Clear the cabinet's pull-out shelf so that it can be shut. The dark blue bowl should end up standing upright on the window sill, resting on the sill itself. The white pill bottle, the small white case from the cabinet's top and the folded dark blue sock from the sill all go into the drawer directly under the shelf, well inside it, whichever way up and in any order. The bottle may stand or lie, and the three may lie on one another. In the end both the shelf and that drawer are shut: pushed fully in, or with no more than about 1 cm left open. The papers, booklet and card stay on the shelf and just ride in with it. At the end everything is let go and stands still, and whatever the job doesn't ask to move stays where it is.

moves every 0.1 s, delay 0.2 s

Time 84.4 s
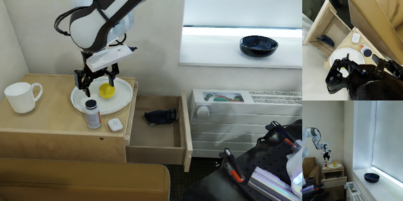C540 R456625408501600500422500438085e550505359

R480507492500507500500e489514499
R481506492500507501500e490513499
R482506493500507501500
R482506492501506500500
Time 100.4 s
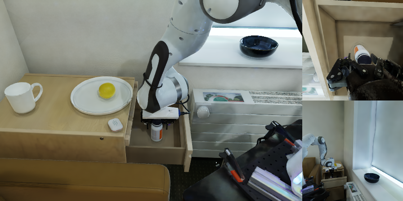C540 R508690427500600500400500504076e546530380

R499501502
hold
hold
hold
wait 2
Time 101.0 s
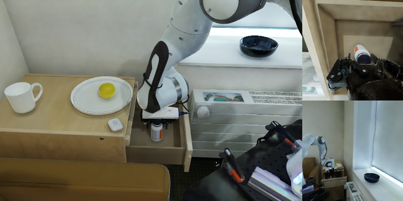C540 R508690427500600500400500504076e547528379

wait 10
R499484500
R499467500
R499443499499499500500
R501422496
R504409492497495499500
R508427489496495498500
R511426486496491498500
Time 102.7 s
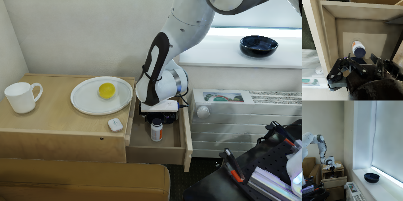C540 R505676431498600503400498503076e549520376

R508428483497486497500
R503424480497481497500
R491437473497481497500
R482453467497482498500
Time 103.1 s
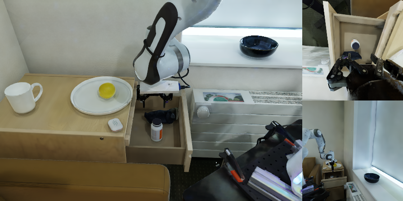C540 R503656429498600502400499494076e554506369

R477470465498483497500
R485484473498486497500
R483493475499487497500
R478496477499488497500
